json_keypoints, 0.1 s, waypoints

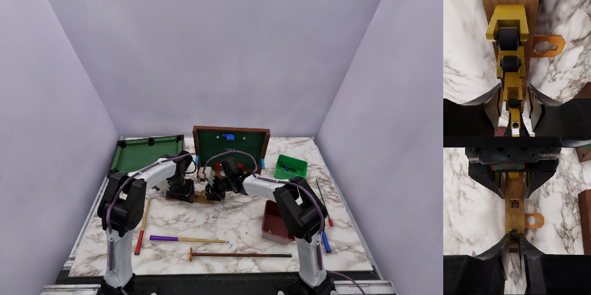R 359 40 41, 9 80 -59, 99 -12 -1, 15. L 369 121 18, 1 -3 -100, 99 -12 1, 32. Camera -96 -5 840, 68 -2 -73, -2 -100 1
{"right": {"points": [348.8, -56.5, 112.2, 341.5, 41.7, 41.4, 376.5, 37.6, 40.9]}, "left": {"points": [367.8, 124.6, 137.7, 394.4, 117.7, 18.1, 342.8, 124.0, 17.5]}}

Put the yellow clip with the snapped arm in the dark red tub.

{"right": {"points": [347.9, -57.7, 148.9, 348.9, 40.7, 79.3, 368.7, 38.3, 79.2]}, "left": {"points": [364.7, 125.3, 125.3, 372.4, 124.1, 5.1, 352.6, 126.5, 5.5]}}
